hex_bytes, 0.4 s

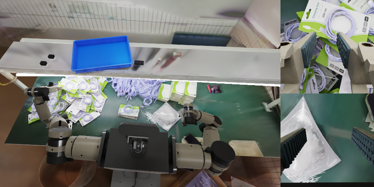R 362 1128 393, 13 99 4, 20 2 -98, 64. L -658 1024 632, 4 80 60, 100 0 -7, 29. Camera 1242, 2 87 50, 100 -2 0

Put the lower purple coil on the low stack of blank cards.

4C94AD76A98F94A11A4D180080080080080080099C
